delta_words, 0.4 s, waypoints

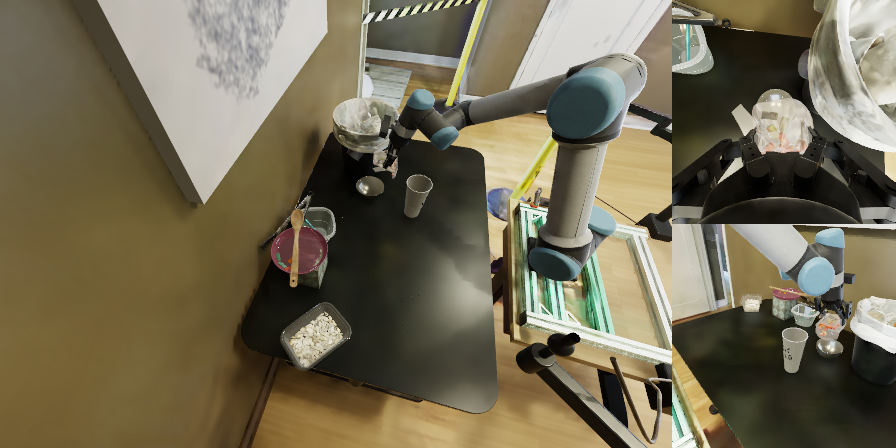R 193 773 931, -24 95 17, 23 -11 97, 68. Camera 985, -1 79 62, 100 1 0

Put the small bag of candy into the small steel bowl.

R left 70 down 45 near 19 cw 21 tipleft 8 close 40
